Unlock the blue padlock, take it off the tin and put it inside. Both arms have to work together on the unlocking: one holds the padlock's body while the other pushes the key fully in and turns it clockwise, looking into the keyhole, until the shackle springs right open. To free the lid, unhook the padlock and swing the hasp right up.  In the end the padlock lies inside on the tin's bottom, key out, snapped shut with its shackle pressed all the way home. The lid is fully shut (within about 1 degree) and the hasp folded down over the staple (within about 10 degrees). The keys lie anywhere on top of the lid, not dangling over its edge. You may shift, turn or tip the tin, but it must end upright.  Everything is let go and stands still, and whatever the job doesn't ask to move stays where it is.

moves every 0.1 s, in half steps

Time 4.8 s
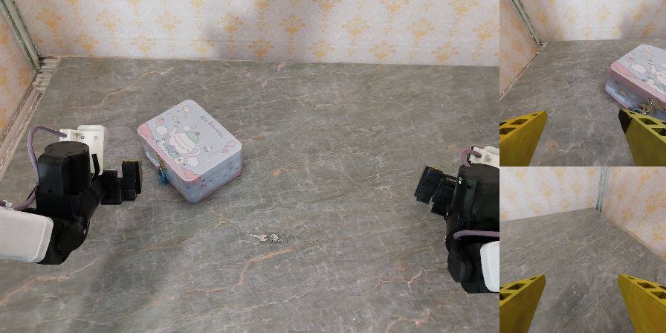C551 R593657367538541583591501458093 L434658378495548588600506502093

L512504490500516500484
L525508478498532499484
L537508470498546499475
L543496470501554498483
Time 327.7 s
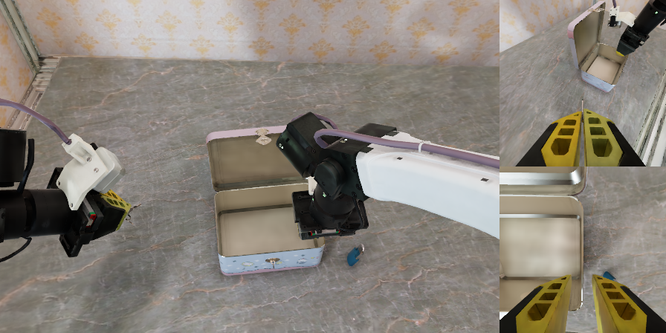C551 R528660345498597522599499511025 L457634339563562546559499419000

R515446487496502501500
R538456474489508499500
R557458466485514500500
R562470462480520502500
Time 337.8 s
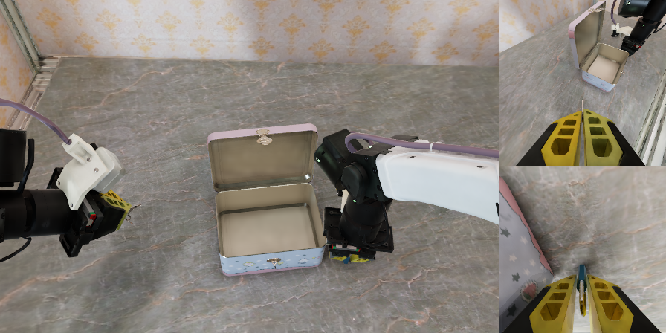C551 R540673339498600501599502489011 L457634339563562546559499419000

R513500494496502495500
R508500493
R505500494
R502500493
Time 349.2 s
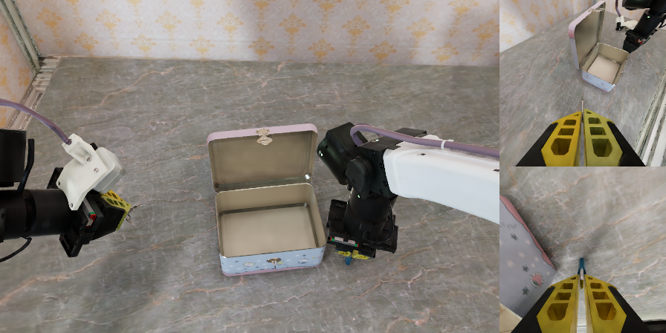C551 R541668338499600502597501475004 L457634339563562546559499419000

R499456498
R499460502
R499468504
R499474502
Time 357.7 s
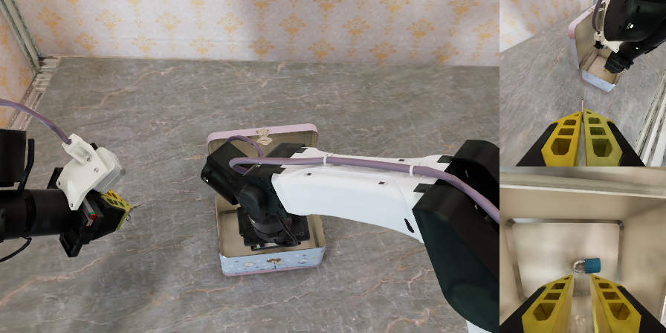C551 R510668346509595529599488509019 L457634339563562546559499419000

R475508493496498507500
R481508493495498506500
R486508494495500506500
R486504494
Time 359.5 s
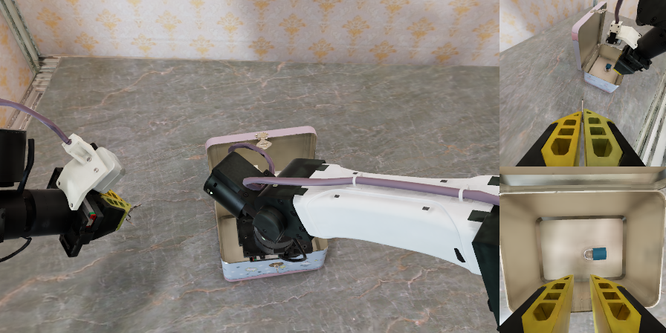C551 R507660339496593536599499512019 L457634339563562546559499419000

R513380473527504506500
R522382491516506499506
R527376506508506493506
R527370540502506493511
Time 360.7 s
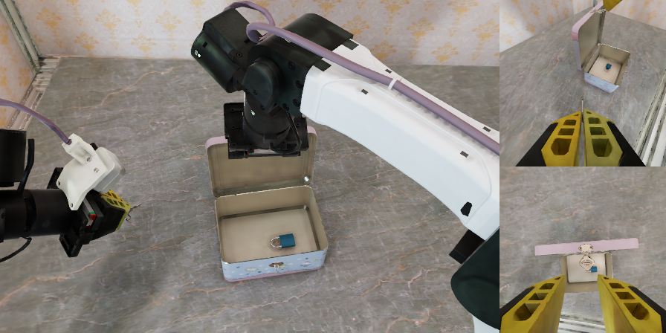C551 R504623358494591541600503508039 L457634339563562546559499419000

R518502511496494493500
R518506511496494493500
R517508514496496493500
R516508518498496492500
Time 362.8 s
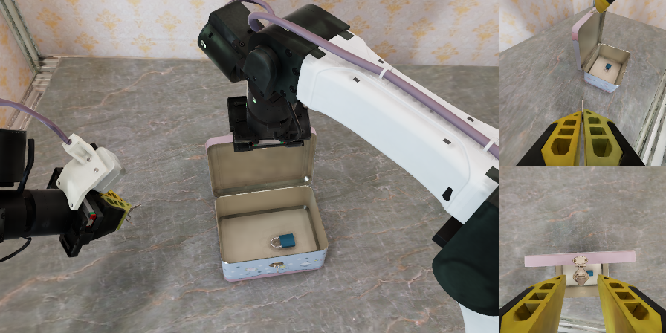C551 R506626362496592539599499511039 L457634339563562546559499419000

R498512499500490500500
R496512499501492504500
R491506505504496507500
R490500507507498508500
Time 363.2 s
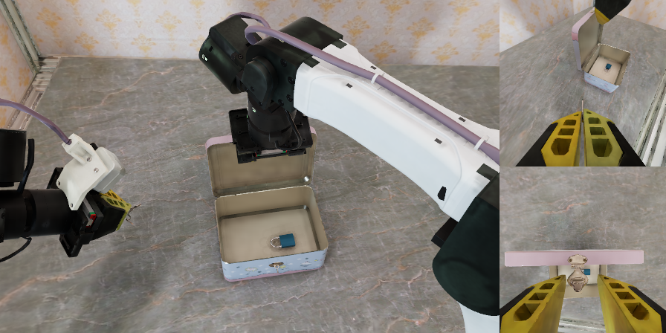C551 R507630361499593536599496514039 L457634339563562546559499419000

R490488507507498510500
R490482507508498512500
R489480505507500510500
R491480505507500510500
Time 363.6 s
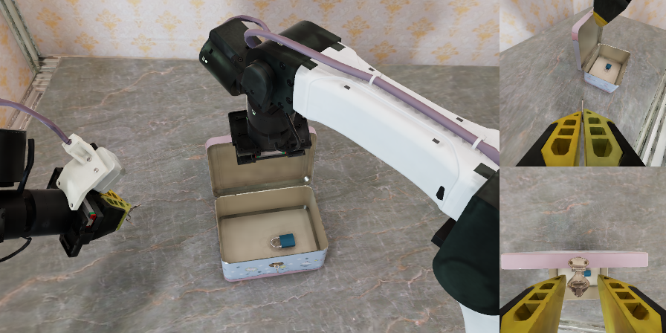C551 R506631361498593536599496515039 L457634339563562546559499419000

R490478503507500510500
R492480502507500510500
R494482502504500507500
R496488501
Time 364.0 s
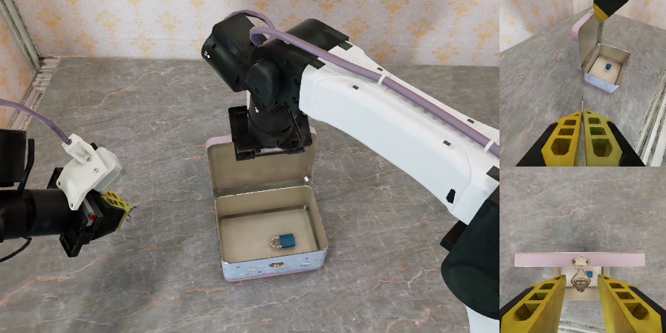C551 R506629362495592539599499515039 L457634339563562546559499419000

R498496501
hold
hold
R499498502501500502478
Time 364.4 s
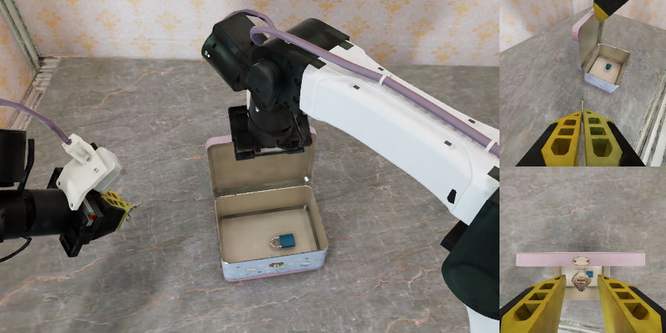C551 R506629361494592539599500515033 L457634339563562546559499419000

R499498502500500500478
R499498502500500500489
R499498502500500500495
R499498502500500500495
R499498502500500500495
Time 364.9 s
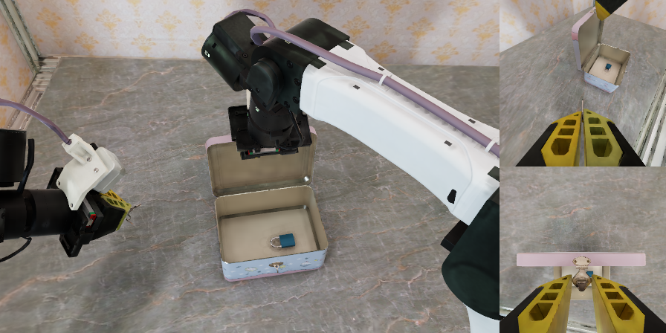C551 R505629361494592539599500515023 L457634339563562546559499419000

R501498502500500500505
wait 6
R500504500
hold
hold
R500504500
R500504500
R500504500
R500504500
hold
R500504500
hold
hold
hold
hold
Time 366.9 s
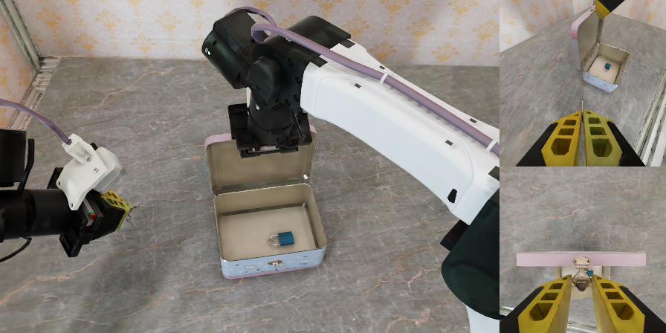C551 R505628362494592539599500515023 L457634339563562546559499419000

hold
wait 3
R506504471506500500500
R509508441513500502500
R512504442513502502500
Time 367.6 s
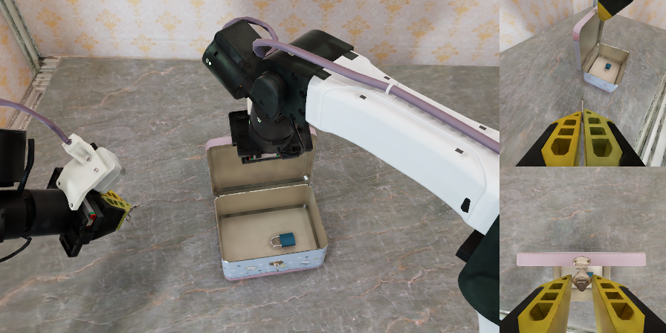C551 R506629358493590543599500516023 L457634339563562546559499419000

R513512427511502503500
R513520431518506503500
R514520442513504502500
R512528438514504504500
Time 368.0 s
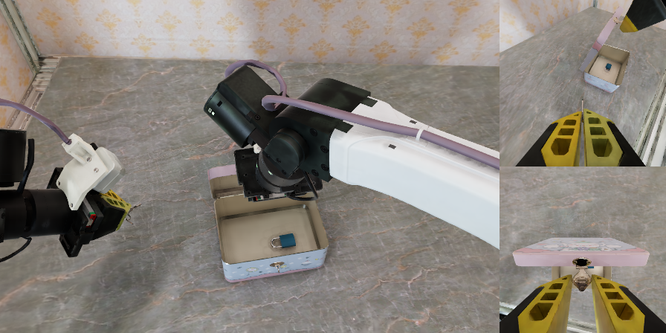C551 R507632347492588547598499517022 L457634339563562546559499419000

R512534444520506504500
R513530452518506505500
R511538455518506505500
R511540459525508507500
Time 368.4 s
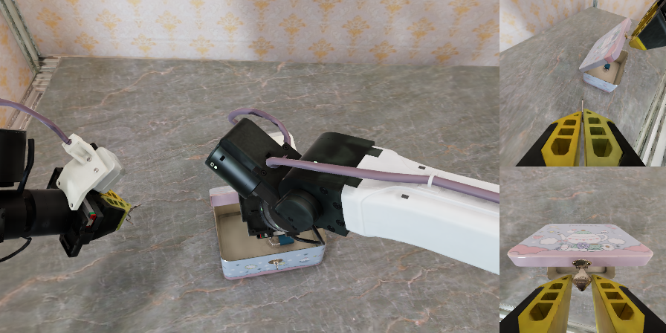C551 R509639339492585552598498518022 L457634339563562546559499419000

R511530467523508508500
R512536469525506507500
R509538476528508510500
R511530480526508511500
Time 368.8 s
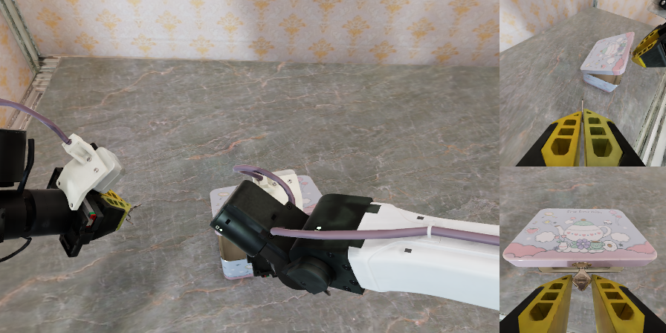C551 R510648332492581559598497518022 L457634339563562546559499419000

R509536483526506511500
R507538488529506512500
R508528491526506511500
R505524496524506509500
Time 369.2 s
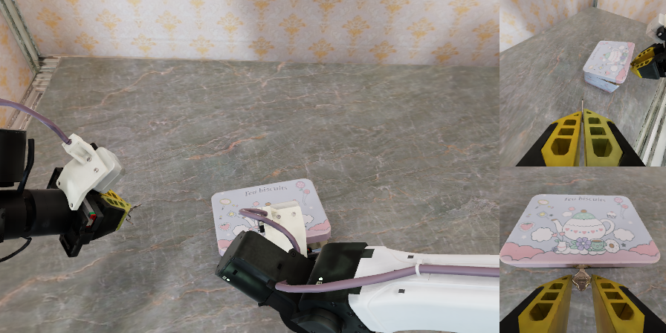C551 R511656329491575565598497518022 L457634339563562546559499419000

R502522501524506511500
R504518501519506509500
R504524501517506507500
R504526501516504506500
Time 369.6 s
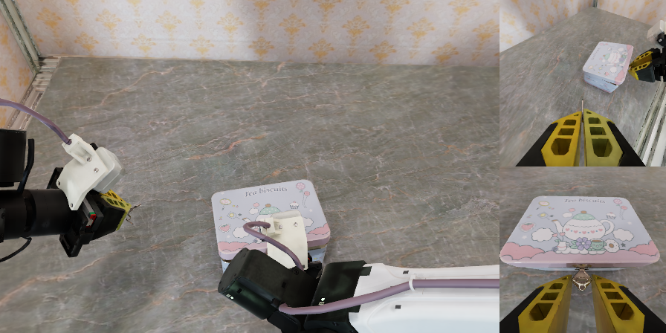C551 R510659329489570571599498517022 L457634339563562546559499419000

R506524500512504505500
R506524500512504505500
R506520500512504505500
R506522498512504505500
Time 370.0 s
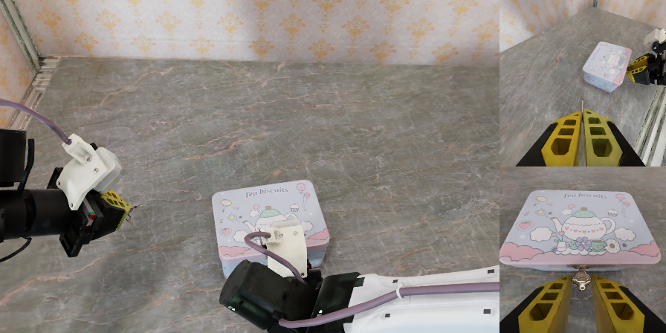C551 R510662329489567573599498516022 L457634339563562546559499419000

R506518498512504505500
R506514498512502505500
R506510500521502506500
R506510500527502506500
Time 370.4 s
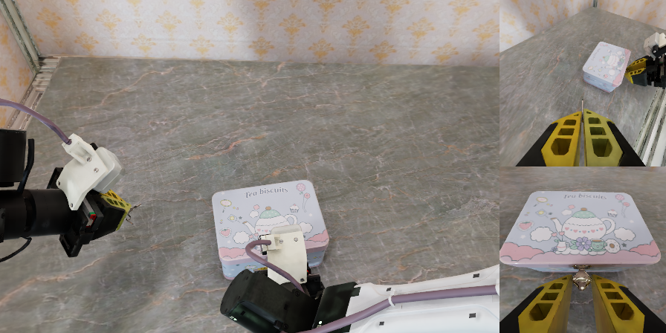C551 R510664329489562578599498516022 L457634339563562546559499419000

R506510500536502508500
R506510500540502509500
R506510500543500510500
R508508500543500510500
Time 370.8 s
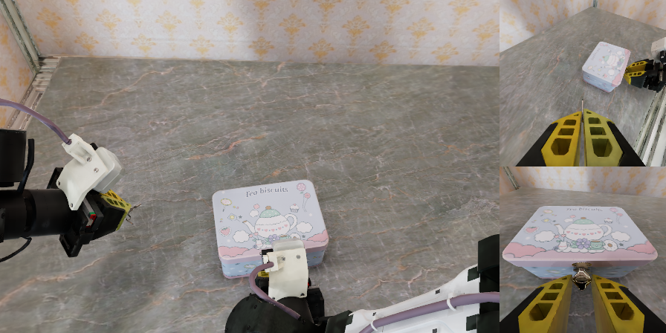C551 R510664330488543589599499514022 L457634339563562546559499419000

R508508500542498508500
R508508498542498508500
R509506495529496506500
R510504493514494504500
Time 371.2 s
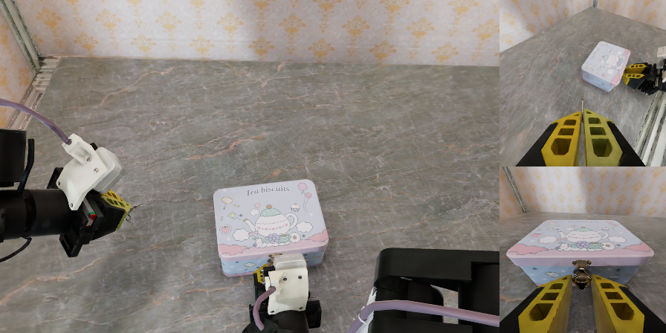C551 R510665331488523597599499512022 L457634339563562546559499419000

R510502491502494501500
R509504489500494500500
R507506489
R508506491
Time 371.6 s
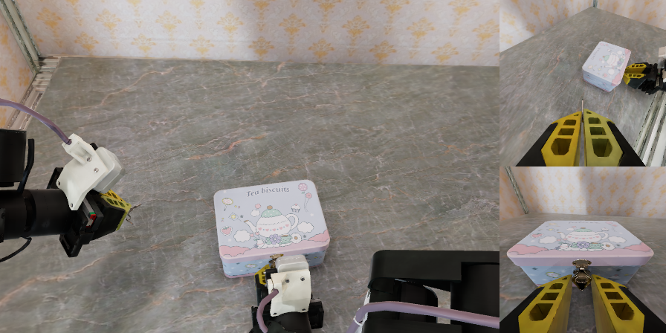C551 R510665331487522597599499513022 L457634339563562546559499419000

R506504492
R505504494
R503504495
R501504496
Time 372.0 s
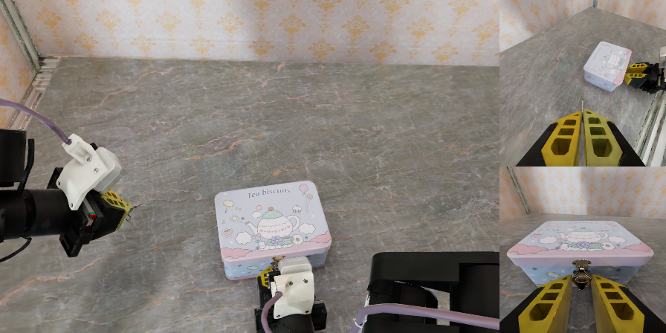C551 R511665330486522597599500515022 L457634339563562546559499419000

R499504498
R499504498
R499504498
R499504498
R499504498
R499504498
R499504498
R499504498
R500504500
R502504499
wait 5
R502502499498500499514 L530504503500506500500
R502500499499500498514 L559506509500510500500
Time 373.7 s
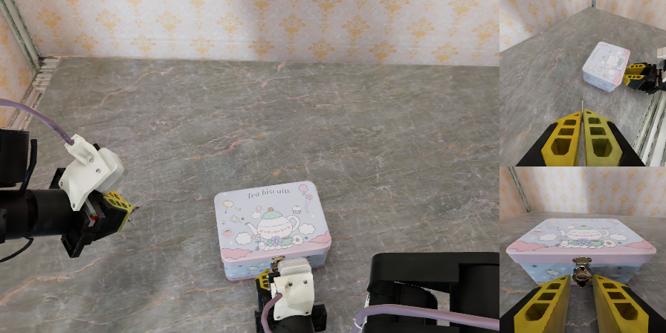C551 R511666330485524596599498516031 L460634338565562544556499417000

R501494502500500500509 L576508515500510500500
R497482505504502505500 L577508527502504499500
R497478505504504507500 L575504534504500501500
R497476505506504506500 L574496538508498498500
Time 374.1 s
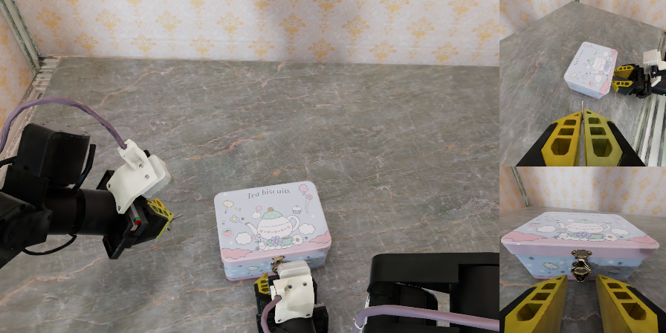C551 R512668329485526595598496517035 L473639337568565534547496412000

R498468501504504507500 L577490541510498497500
R498460499504504507500 L583480546511500497500
R497456497502504508500 L583474546513500494500
R499452498494506508500 L585478545513502494500
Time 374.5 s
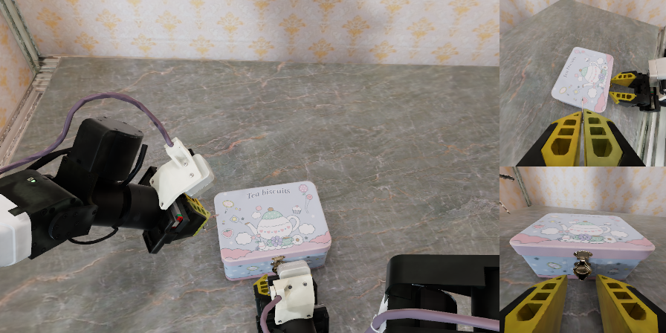C551 R511666328484528595598496518035 L486641340569566529542496410000

R500456500487506504500 L586486543513502494500
R498460501484506503500 L574486538511500495500
R492462502475506501500 L564496539511498495500
R497470503465504496500 L555506542510494493500
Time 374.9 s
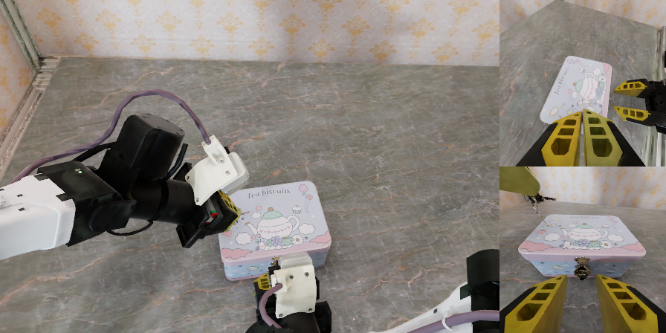C551 R511662326484538591598499518035 L496643342570566527539496408000

R497466503459504496500 L550516541511494495500
R504468505461506495500 L543518537511494495500
R507476504467504493500 L535508533510494493500
R509484503479504494500 L528506531511494495500
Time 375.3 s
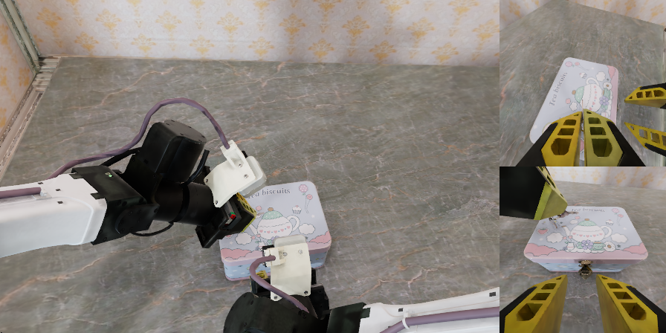C551 R511660326487556582599499517035 L502648345571565527539497408000

R506482505491504498500 L525508528509494495500
R497472511 L524508524507494496500
R490462516505504509500 L519506521507494496500
R485458519507504510500 L517506520507494496500
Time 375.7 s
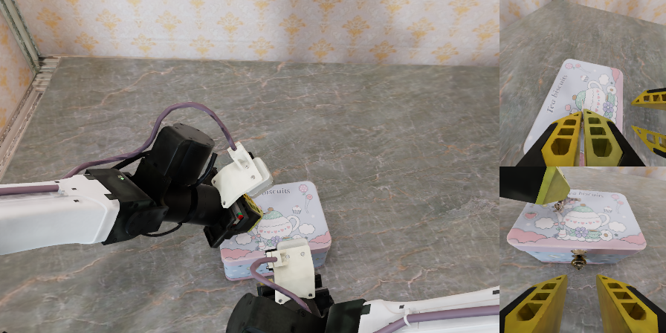C551 R513663324489562578598495517035 L504650346571564528539497408000

R484456522510504512500 L517508520506494498500
R485458519510504512500 L516512518506494498500
R491472513509502508500 L513514517504494499500
R497482509507502502500 L511508515504494499500
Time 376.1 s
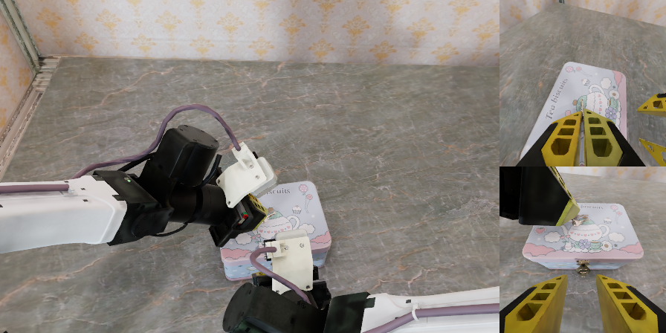C551 R511658326487560579599499516035 L506651348572563529539498408000

R498490509 L506508513
R498492507 L505508509
R499496504 L503508510
R499498502 L503508510
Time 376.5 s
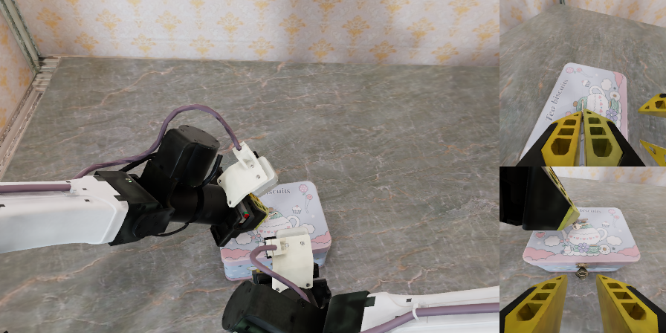C551 R511657327488558580599499515035 L506651348572562530540498408000

L503508510
L502508508
L499508504
L499508502
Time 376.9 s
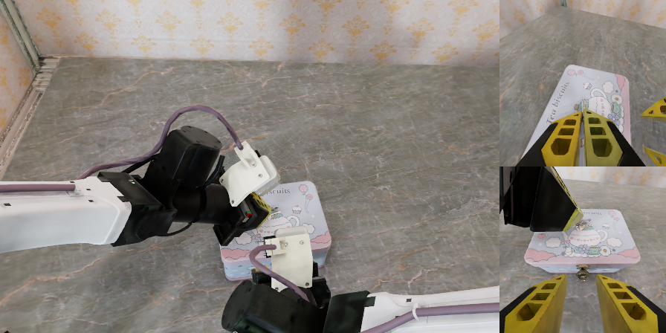C551 R511657327488558581599499515035 L507651349572561532541499409000

L496508501
L496506501
L496506499
L496506499
L496506499
L496506499
L496506499
L496506499
L496506499
L498506499
L498506499
L498506499
L497504497
L497504497
L497504497
L497504497
L498504499
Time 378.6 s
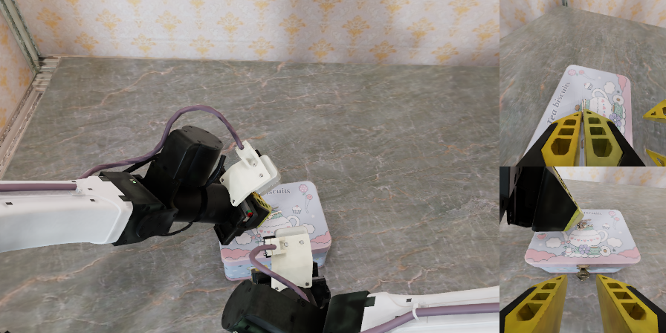C551 R511657327488558581599499515035 L507651349572562532541499409000

R501506502500500500490 L498504499
R499508504502500501490 L498504499
R500512506504500501482
R504518505506500500487
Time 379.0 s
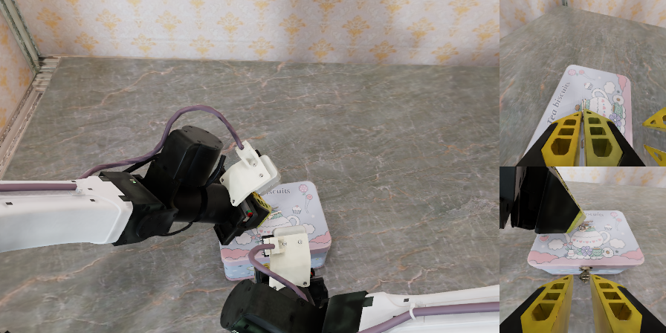C551 R510657327487556581599501515017 L507651349572562532541499409000

R507526504506500498491
R507530504508500498500
R506532505513500500500
R506534505519502501500
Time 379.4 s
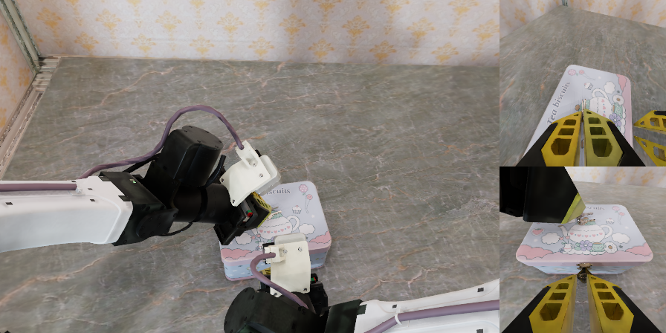C551 R511662328487554583599500516011 L507651349572562532541499409000

R505530503528502504500
R501522502535500506500
R496504499530500508500
R489492505531500512500
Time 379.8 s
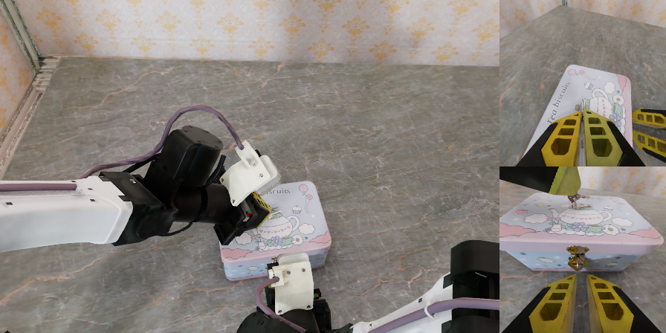C551 R512668328488544589599496515011 L507651349572562532541499409000

R488486510532500515500
R495494512530500510500
R495492512528500508500
R491480511520500511500
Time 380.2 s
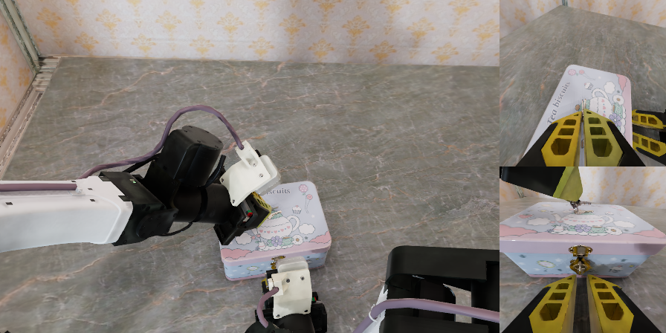C551 R511670330487532594599497515011 L507651349572562532541499409000

R493478512518500511500
R498482513517500507500
R497484511515500508500
R497484509511500507500
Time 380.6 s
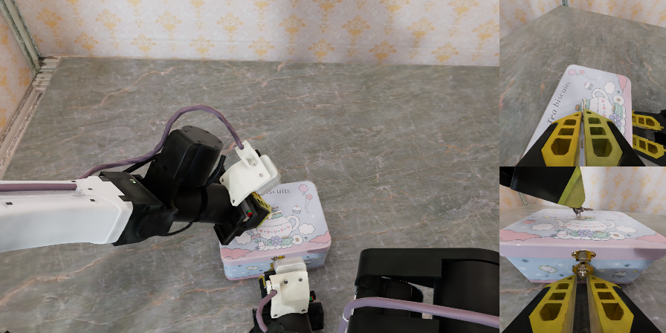C551 R511669332486526595599496515011 L507651349572562532541499409000

R497484503507500508500
R499484502505500509500
R499484502505500509500
R499484502505500509500
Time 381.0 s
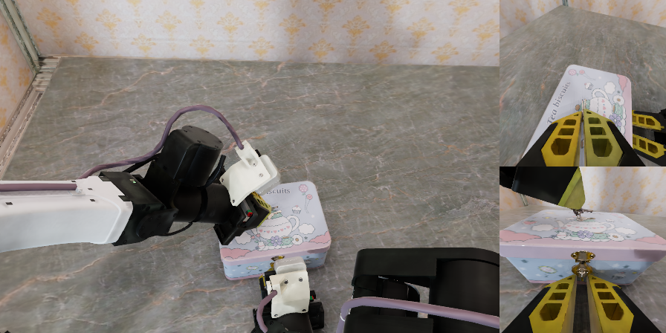C551 R511669332486525596599496516011 L507651349572562532541500409000

R496486501505500509500
R496488501504500507500
R496488501502500508500
R496488501502500508500
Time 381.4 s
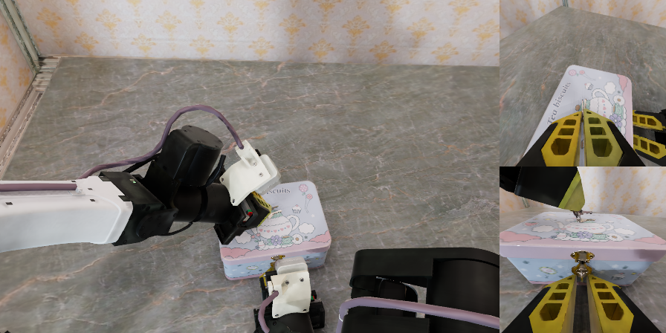C551 R511668332485524596599497516011 L507651349572562533542500409000

R496490501502500506500 L499502496
R496492501 L499504496
R496494501 L498504494
R498494501 L498504494
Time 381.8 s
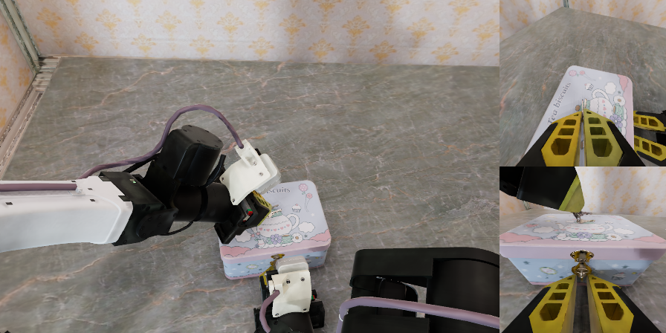C551 R511668332485524596599498516011 L507651350572561533542500409000

R498496501 L498504494
R498496501 L498504494
R498496501 L500504494
R498496501 L500504492
L500504492
R498500501 L498506494
L498506494
R498502499 L498506494
R499504498 L500506492
R500504494500502500504 L500506492
